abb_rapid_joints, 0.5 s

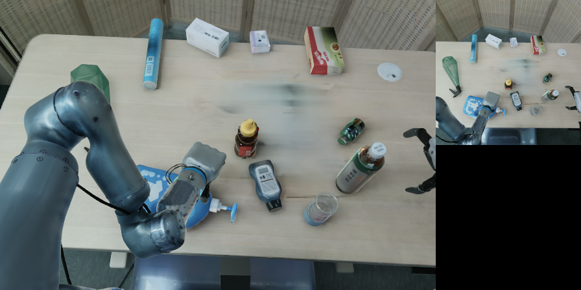R joints 8 -67 3 -99 -81 76 -17, 339 -358 195, 26 62 -74, 93 6 37, 102, tips -50 64 131, -57 155 130, -60 81 85, -71 68 75, -75 71 47. L joints -81 -100 -2 -114 -1 88 50, 294 61 95, -22 -11 -97, 96 -22 -19, 65, tips -10 81 129, 3 137 140, 8 93 80, 28 73 79, 50 83 86. Camera 13 23 848, 46 3 -89, 7 -100 0
T_ROB_R: MoveAbsJ [8.5,-66.6,3.3,-98.7,-81.1,76.1,-16.7], vmax, fine, tool0;
T_ROB_R: g_MoveTo 102.0;
T_ROB_R: Set_thumb [-49.5,63.8,131.1];
T_ROB_R: Set_index [-57.3,154.6,129.9];
T_ROB_R: Set_middle [-59.8,80.9,84.8];
T_ROB_R: Set_ring [-70.6,68.2,75.4];
T_ROB_R: Set_little [-74.7,71.1,46.7];
T_ROB_L: MoveAbsJ [-80.9,-100.2,-2.5,-114.1,-0.7,87.9,49.6], vmax, fine, tool0;
T_ROB_L: g_MoveTo 64.9;
T_ROB_L: Set_thumb [-9.8,80.9,128.9];
T_ROB_L: Set_index [2.6,137.5,139.7];
T_ROB_L: Set_middle [7.7,93.1,79.7];
T_ROB_L: Set_ring [27.7,73.0,79.1];
T_ROB_L: Set_little [49.5,83.3,85.7];

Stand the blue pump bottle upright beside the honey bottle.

T_ROB_L: MoveAbsJ [-82.6,-103.7,-3.6,-111.7,-4.0,88.7,51.8], vmax, fine, tool0;
T_ROB_L: g_MoveTo 71.9;
T_ROB_L: Set_thumb [-9.8,81.0,128.8];
T_ROB_L: Set_index [2.6,137.3,139.7];
